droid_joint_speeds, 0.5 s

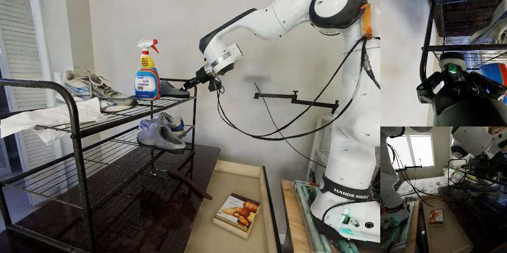R joints -6 8 -14 -114 72 167 -82, 687 -277 355, 81 -9 -58, 7 100 -6, 31. Camera 287 674 436, 33 -90 -27, -93 -36 5

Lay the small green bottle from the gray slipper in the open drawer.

[-0.02, 0.00, 0.02, 0.00, 0.00, 0.00, 0.00, 0.65]
